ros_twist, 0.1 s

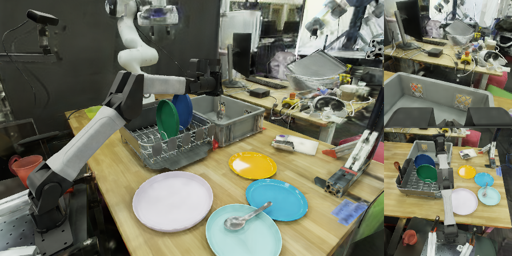R 716 167 218, 95 27 -16, 28 -96 4, 8. Camera 75 -520 487, 52 74 -42, 81 -58 -4

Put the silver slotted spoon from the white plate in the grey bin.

twist: {linear: {x: 0.002, y: -0.003, z: -0.141}, angular: {x: -0.01, y: 0.20, z: -0.01}}
gripper: {position: 0.000}
